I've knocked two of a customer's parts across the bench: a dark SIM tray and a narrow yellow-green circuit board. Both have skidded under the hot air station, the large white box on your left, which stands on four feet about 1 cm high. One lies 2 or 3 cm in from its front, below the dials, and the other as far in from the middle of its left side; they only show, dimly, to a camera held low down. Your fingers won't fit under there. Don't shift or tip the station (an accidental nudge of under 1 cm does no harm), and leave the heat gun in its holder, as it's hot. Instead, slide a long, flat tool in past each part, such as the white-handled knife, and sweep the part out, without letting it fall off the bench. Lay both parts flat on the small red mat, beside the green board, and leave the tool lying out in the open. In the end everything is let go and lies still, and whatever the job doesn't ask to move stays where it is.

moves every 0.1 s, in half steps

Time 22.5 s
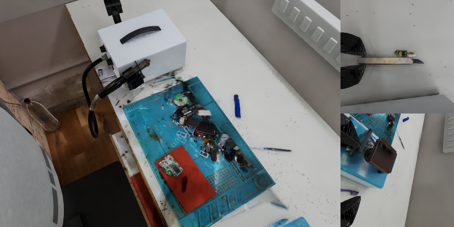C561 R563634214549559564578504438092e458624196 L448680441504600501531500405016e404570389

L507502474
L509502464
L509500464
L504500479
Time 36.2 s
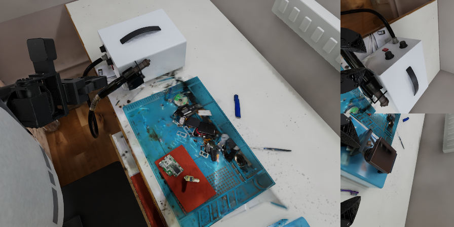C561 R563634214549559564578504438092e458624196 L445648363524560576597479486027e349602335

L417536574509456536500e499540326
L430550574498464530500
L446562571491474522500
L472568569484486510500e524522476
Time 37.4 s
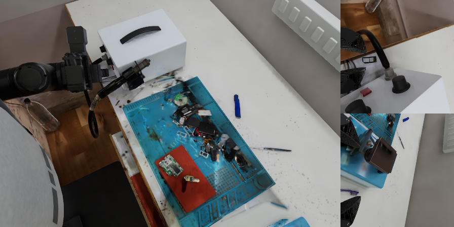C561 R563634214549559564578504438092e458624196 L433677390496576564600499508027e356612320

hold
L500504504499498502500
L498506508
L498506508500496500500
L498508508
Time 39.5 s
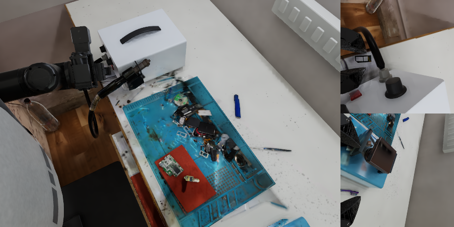C561 R563634214549559564578504438092e458624196 L433680394493576565599499513025e360615320

L499502497500500500480
L499502497500500500486
L498502499500500500495
L499494493500500500495
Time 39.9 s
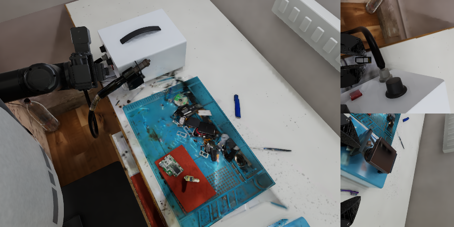C561 R563634214549559564578504438092e458624196 L433680394493576565599499513014e360614320

L499486488500500500495
L504474484
L505470482
L504480488
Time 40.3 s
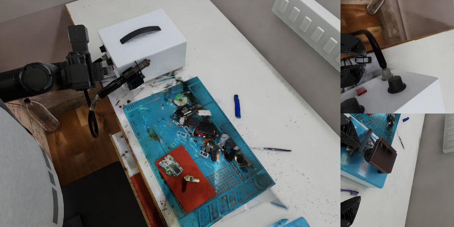C561 R563634214549559564578504438092e458624196 L433676391493576565599498513014e359614319

L502492496
hold
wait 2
L499488493
L497480483
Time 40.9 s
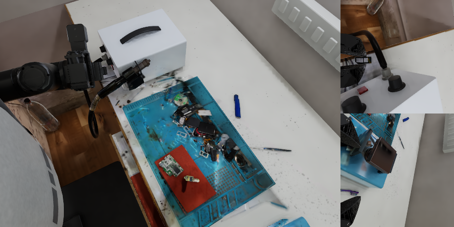C561 R563634214549559564578504438092e458624196 L433674389493576565599499513014e357613319

L498468470499508502490
L497458462496516503490
L498448465489534503490
L497442471484550505490e431430539
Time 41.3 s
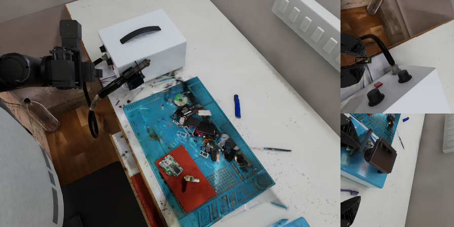C561 R563634214549559564578504438092e458624196 L433666381503581559600501494013e349605323

L495430479486562506490e425406558
L492424480486564506490
L501426476487568507490
L513432471488570510490
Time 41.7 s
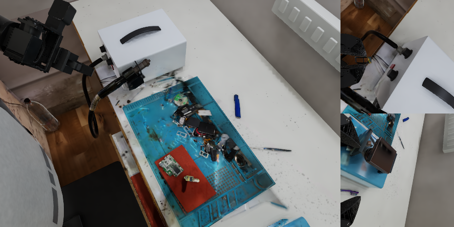C561 R563634214549559564578504438092e458624196 L435654372524589539585500448013e338585339

L530440464492570512490
L546446458495570511490
L568456443495570509490
L580464436498570508490
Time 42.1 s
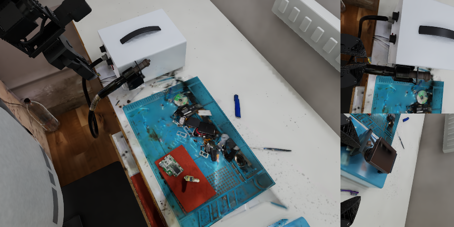C561 R563634214549559564578504438092e458624196 L445644359532593519549500413013e348571363

L590476420498564504490
L593486411499558502490
L589502402500548500490
L583512403502538496490
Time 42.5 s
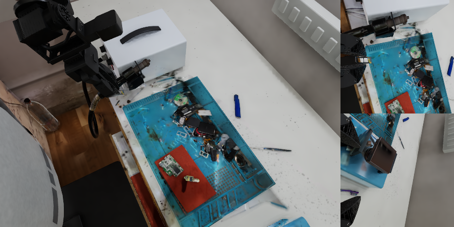C561 R563634214549559564578504438092e458624196 L465642341538592505515499401013e380555386

L577522398502530492490
L574530394503524490490
L573534389500520491490
L578534392499518488490
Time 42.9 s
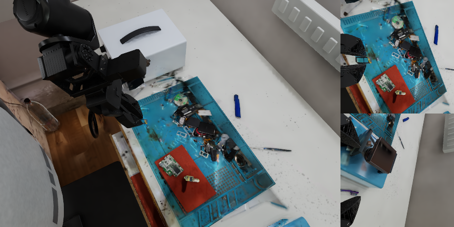C561 R563634214549559564578504438092e458624196 L482647320546589500500499400013e420547388

L581534391500516487490
L581534391500516487490
L580540393498516486490e608568434
L579548399499512484490e590576429
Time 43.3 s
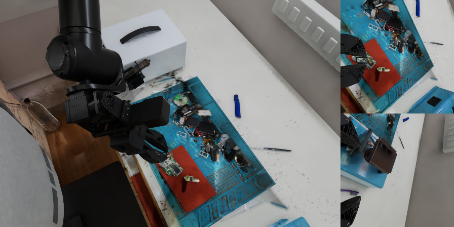C561 R563634214549559564578504438092e458624196 L499654300555584495490500401013e445558376

L566572410497508483490
L555590418497506483490
L531594444499502488490
L518584460498500490490
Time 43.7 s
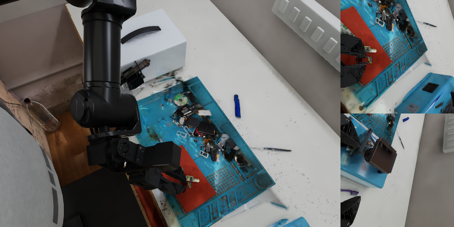C561 R563634214549559564578504438092e458624196 L510670285564576492487501401013e455575363

L507562481
L499544493e484542492
L501520498e486526502
L502506501
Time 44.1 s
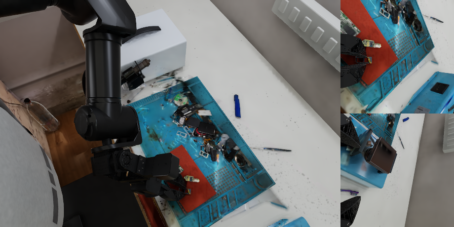C561 R563634214549559564578504438092e458624196 L510678284565576492487501401013e454583360

L504498500
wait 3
L503500499
L503502499
L503502499499500502516
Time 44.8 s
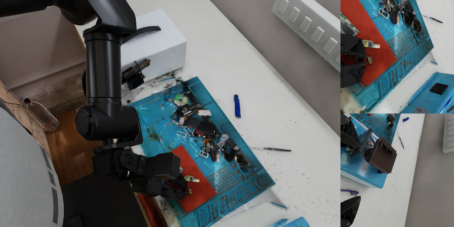C561 R563634214549559564578504438092e458624196 L511678284565576492487500401014e454583360

L501500498499500502516
L503486499500500500513
L502472501501500498505e491496513
L483444507501500503500e484478530
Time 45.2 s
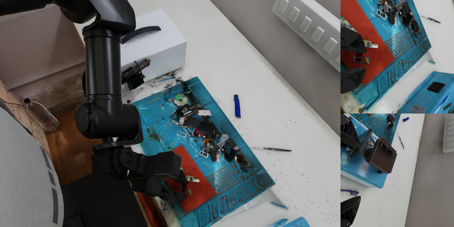C561 R563634214549559564578504438092e458624196 L510674284564576492487501401027e453581362

L461426514500500509500
L453416516501500512500
L450418519501500512500
L464440513501500507500
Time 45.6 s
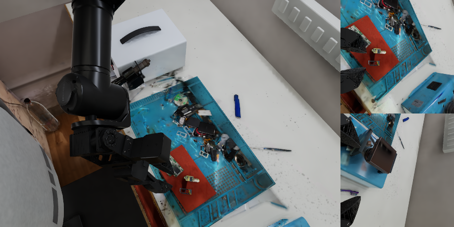C561 R563634214549559564578504438092e458624196 L500660288558581493487500401027e450572369

L479460510500500504500
L489482503
L499492502
hold
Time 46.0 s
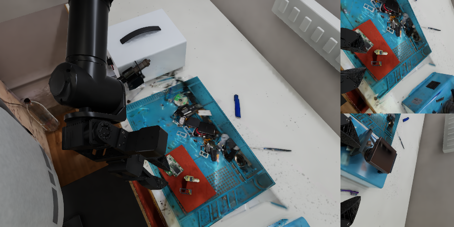C561 R563634214549559564578504438092e458624196 L498656288556582492487500401027e449569371

hold
hold
hold
hold
